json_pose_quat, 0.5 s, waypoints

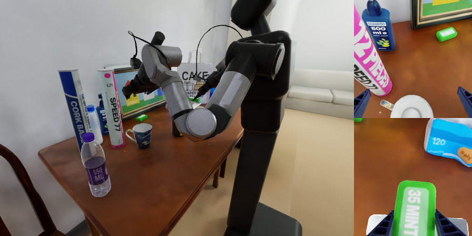R 417 -171 137, 71 17 -69, 23 -97 0, 47. L 438 319 271, 77 -23 -60, -26 -97 4, 103. Camera -142 802 476, 54 -74 -40, -81 -59 0
{"right": {"position": [0.417, -0.171, 0.137], "rotation": [0.046, -0.913, -0.106, -0.392], "gripper": 0.047}, "left": {"position": [0.438, 0.319, 0.271], "rotation": [0.074, 0.887, -0.107, 0.442], "gripper": 0.103}}

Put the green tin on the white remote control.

{"right": {"position": [0.404, -0.176, 0.125], "rotation": [0.049, -0.913, -0.109, -0.390], "gripper": 0.003}}
